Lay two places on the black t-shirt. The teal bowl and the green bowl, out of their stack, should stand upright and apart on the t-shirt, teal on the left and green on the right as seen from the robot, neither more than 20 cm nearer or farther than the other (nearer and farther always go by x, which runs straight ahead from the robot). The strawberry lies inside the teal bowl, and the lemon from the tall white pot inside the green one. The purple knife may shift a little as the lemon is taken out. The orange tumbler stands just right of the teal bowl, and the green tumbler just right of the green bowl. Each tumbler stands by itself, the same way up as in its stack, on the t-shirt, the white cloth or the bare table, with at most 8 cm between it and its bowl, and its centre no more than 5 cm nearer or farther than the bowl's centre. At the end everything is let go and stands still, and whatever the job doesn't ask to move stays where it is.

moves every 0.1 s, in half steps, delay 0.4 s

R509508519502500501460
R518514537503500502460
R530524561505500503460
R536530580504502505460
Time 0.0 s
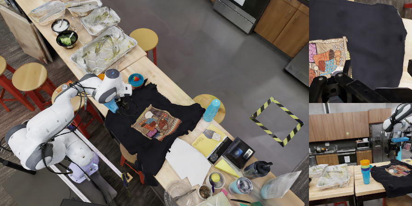C562 R449802402496600497422499563088e375718313

R535526582505502506465
R539526589504502508476
R540526595504502508486
R538522588504502508500
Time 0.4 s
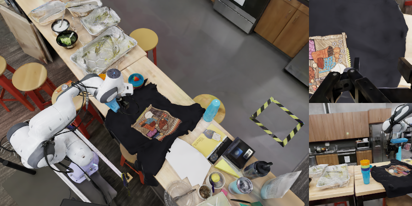C562 R451805406497600499422498563059e377717316

R540524592505502506500
R540526595507502507500
R538524588507502507500
R538526591507502507500
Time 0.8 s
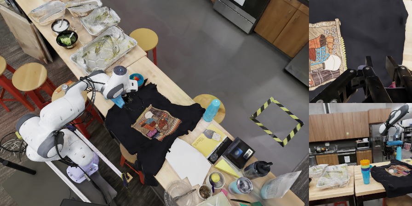C562 R456810416495600501422496563029e386714325

R543526595507502507500
R539524589505502506500
R541526593505500506500
R542526596507500507500
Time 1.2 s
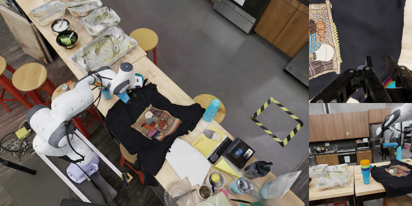C562 R461814427493600503423493564029e394713336

R538524591507500507500
R541526593507500507500
R543528595507500507500
R541526591505500506500
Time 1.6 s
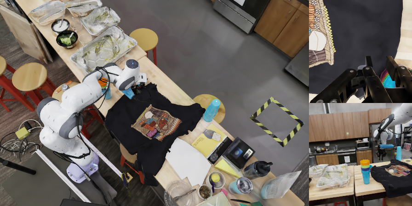C562 R466818438492599506424490564029e402715345

R539532594507500505500
R537534593507500505500
R532534589507500505500
R524524569505500503500
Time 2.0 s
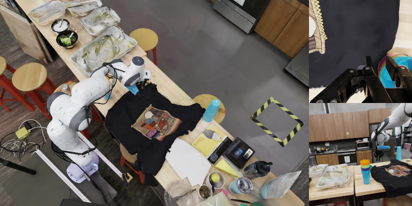C562 R472823449489599508425487565029e409718355

R520522561505500503500
R516518553
R514516549
R512514545
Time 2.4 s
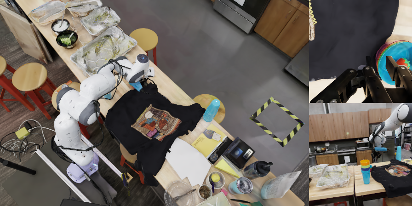C562 R476828459488599510425485565029e416722363

R510512541
R509510539
R508508537
R507508535
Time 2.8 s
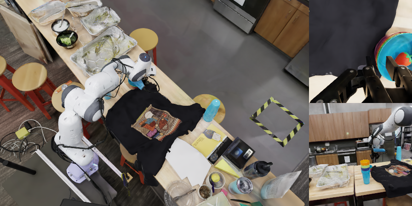C562 R479832464488599510425484564029e419725368

R507508535
R505506531
R504502525
R502500521
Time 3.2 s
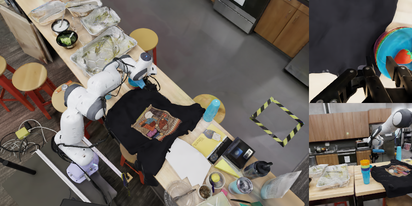C562 R480834468488599510425484564029e421728371

R502496518
R500496517
R500496514
R500498510
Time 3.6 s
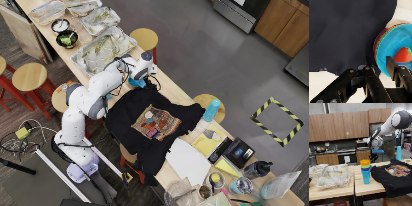C562 R480835469488599510425484564029e422729373

R499500504
hold
hold
hold
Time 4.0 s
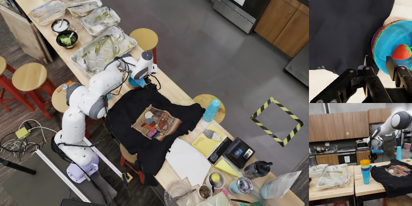C562 R480835471487598512425483564029e422729373

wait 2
R498516499
R497530500
R496538502
R497542505
R497538505
R498532503
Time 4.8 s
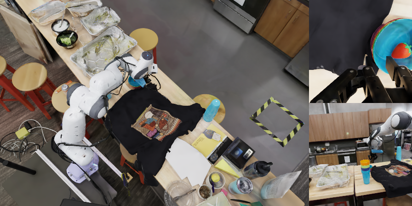C562 R480836472487598512426482564029e423730374

R499526502
R497522500
R497522500
R497522500
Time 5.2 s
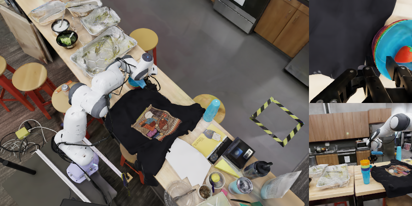C562 R480841473486598511426482565029e424732376

R497518498
R498512496
R498506496
R498504496
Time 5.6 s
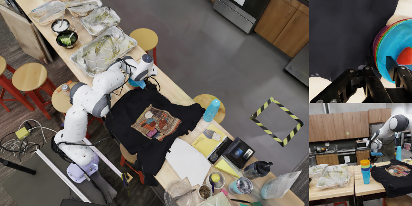C562 R480844473486598511426482565029e425733377

R498502496
R496502495
R496502495
R496498495
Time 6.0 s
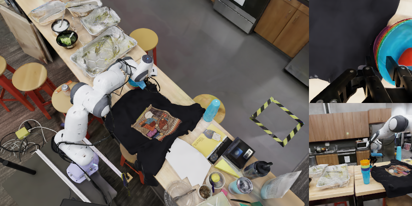C562 R480846473486598511426482565029e425734377

R496496495
R498494496
R498494496
R500494497
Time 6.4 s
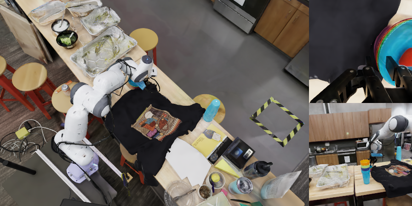C562 R480847473487598512426482565029e425733377

R500496497
hold
hold
R501502498499500502471
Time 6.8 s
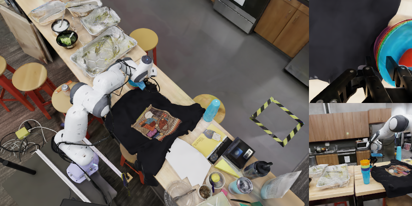C562 R480846473487598512426482565029e425733377

R501502498499500502471
R503502500499500502474
R503502500499500502485
R503502500499500502495
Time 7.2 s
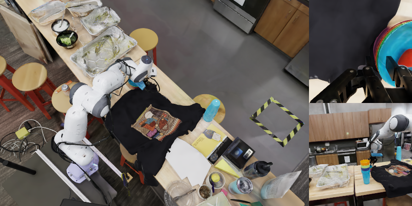C562 R479846473487598512425482564027e424733377

hold
hold
hold
hold
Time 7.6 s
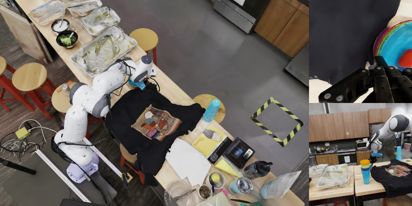C562 R479846473487598512425482564001e424733377

hold
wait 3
R502502504
R502502504
R502502504
